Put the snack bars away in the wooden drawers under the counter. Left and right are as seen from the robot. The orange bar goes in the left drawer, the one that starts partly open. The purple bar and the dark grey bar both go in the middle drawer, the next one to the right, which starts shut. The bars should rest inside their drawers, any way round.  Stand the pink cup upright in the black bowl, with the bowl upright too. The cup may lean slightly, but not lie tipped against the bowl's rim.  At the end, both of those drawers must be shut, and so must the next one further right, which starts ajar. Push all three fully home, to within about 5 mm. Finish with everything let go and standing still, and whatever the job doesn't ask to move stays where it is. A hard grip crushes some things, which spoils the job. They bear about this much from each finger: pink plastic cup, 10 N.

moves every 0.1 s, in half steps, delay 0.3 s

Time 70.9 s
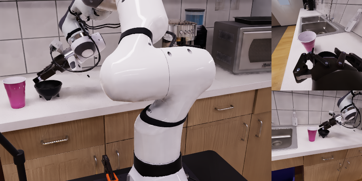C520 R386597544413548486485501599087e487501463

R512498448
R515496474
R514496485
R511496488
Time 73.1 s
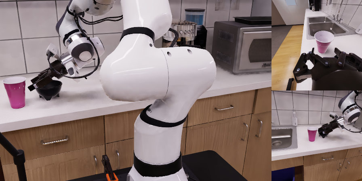C520 R386598528414547482479500598087e489494458

R427542500
R438536506
R446530509
R463520512
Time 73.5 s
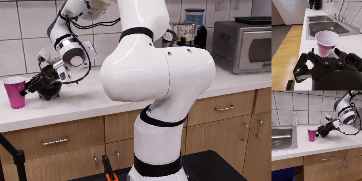C520 R376604524414547481479500598087e485498460

R475514513
R483508515499500502489
R488502513499500502489
R489488512500500500492
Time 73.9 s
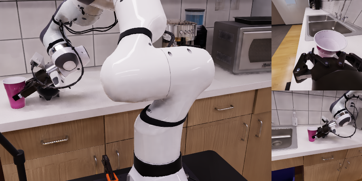C520 R371607524414547481479500598087e482502461

R490476510
R491464506
R493454502
R498434503
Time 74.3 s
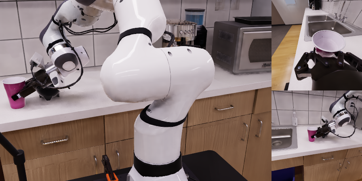C520 R371606525414547482479499598076e482502461

R503420502
R530394523497500498500
R557374541495500496500
R594374569495502496500
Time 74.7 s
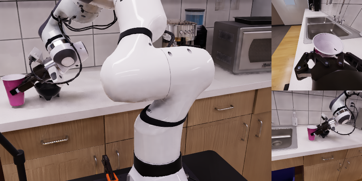C520 R369600527413546483480498598076e482500460

R619384588495504496500
R632438601494504495500
R631488605492502497500
R593540576492500497500
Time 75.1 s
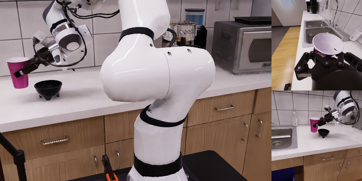C520 R378580538412546487484497599076e488493457

R554572548492498497500e503554542
R517566521494494498500
R494544505497492498500
R487520500498492499500
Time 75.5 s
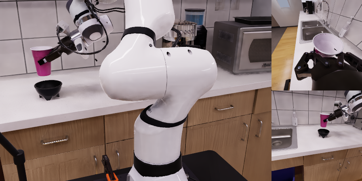C520 R397579552412546491489499599076e494493459

R489504502501492498500
R495500504501494498500
R498502503501494498500
R500506500498494499500
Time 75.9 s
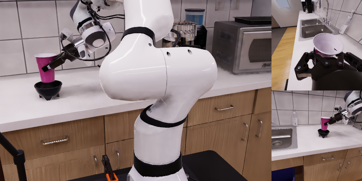C520 R396584552412546490489500599076e493496462

R500508500
R500508500
R500504500
hold
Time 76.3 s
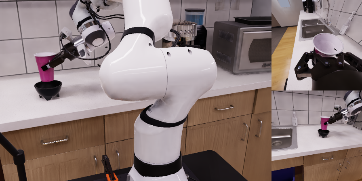C520 R396584552412547488486499599076e493497462

hold
R500496500
hold
hold
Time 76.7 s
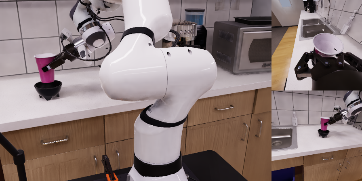C520 R396585552413547487485500599076e493498463

hold
hold
R502516497503500500500
R502534497506500502500
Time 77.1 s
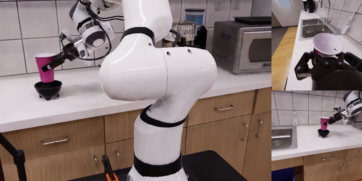C520 R396585553413547487486500599076e493498463

R502550497506500502500
R503564500508500503500
R502566501506502502500
R501564506508504503500
R499548512508504503500
R498536513506506505500
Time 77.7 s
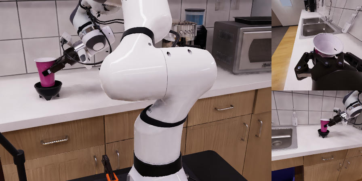C520 R396592551413547485484500599076e492501464

R493526515506506505500
R493522515506506505500
R493514515506506505500
R492508517506506505500
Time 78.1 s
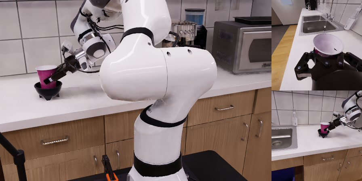C520 R397599550413548485483500599076e492504466

R492504517506506505500
R492502517506506505500
R493502515506506505500
R493502515506506505500
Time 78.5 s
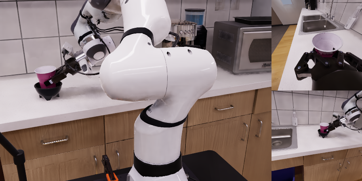C520 R397600550413548485483500599076e492505467

R494504511505504504500
R495502506
R498500503
hold
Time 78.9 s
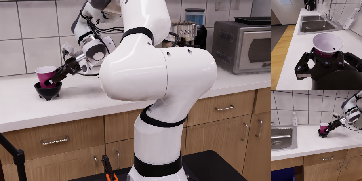C520 R396601552412547488485498599076e492505467

hold
hold
hold
hold
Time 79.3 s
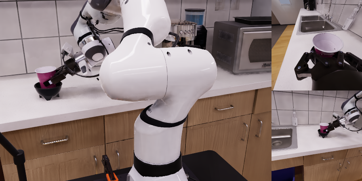C520 R396601552412546489486497599076e491505467

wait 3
R500500497500500500511
R500498497500500500511
R502498497500500500508
R504496498
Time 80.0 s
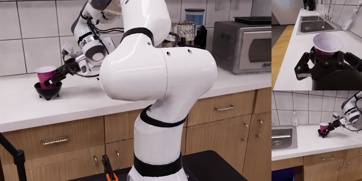C520 R396601553412546489486497599079e492505467

R522484501
R539474502
R565456504
R586440500
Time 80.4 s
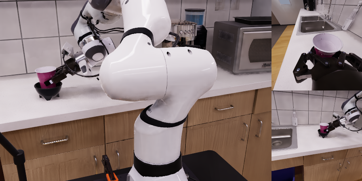C520 R396600553412546489486497599087e492505467

R598424489
R605414482498496496500
R585394461496494495500
R560378445498494493500
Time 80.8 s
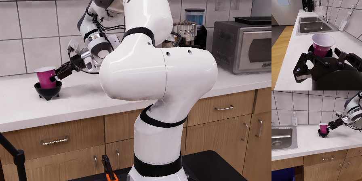C520 R405594557411544491488496599087e496502466

R537388438496494492500
R526406437494496491500
R522444444492496491500
R521476453492496491500
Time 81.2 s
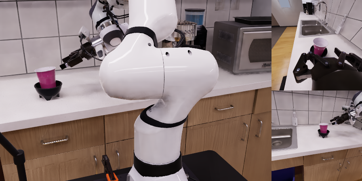C520 R414578557410543492488494599087e501493461

R521498463492496491500
R519506469493496492500
R518506473492498494500
R517502475494498495500
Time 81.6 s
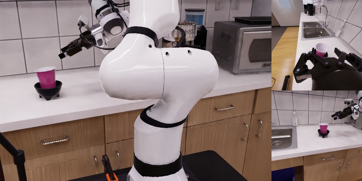C520 R414570554411544491487494599087e502487456

R513498480495498494500
R509494484
R502494491
R498498496
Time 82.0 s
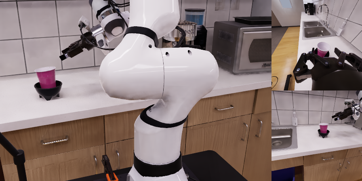C520 R416571552411545490486496599087e502486455

R497502498
R497506500
R499504504
R499502504
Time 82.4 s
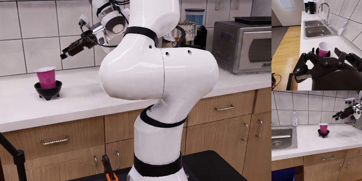C520 R417570550412547489486497599087e502485454

R498502506
R498502506
R498502506
R498502506
R498502506
R498502506
R498502506
R498502506
R498502506
R498500506
R498500506
R498500506
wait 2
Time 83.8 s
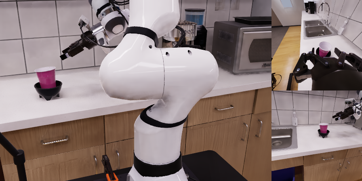C520 R417571549412547488486498599087e502485454

hold
hold
hold
hold
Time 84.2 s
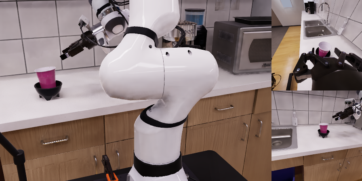C520 R417571550412547489486498599087e502485454

done
